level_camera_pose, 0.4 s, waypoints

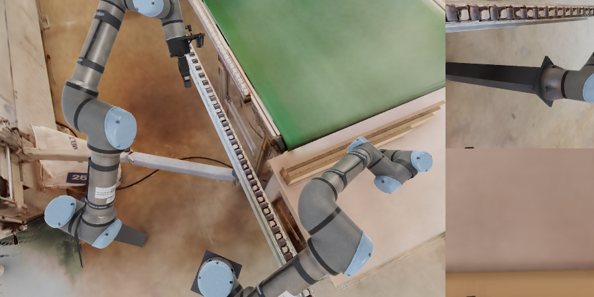R 644 1134 468, -19 89 42, -92 -1 -39, 87. L -125 787 602, 21 64 -74, 17 -77 -62, 88. Camera 1187, 0 91 41, 100 0 0
R661784367481589542408499461087 L469697401521564426517423438088

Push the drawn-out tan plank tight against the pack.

R634759365490597521408499460088 L469697400521564426517423438088
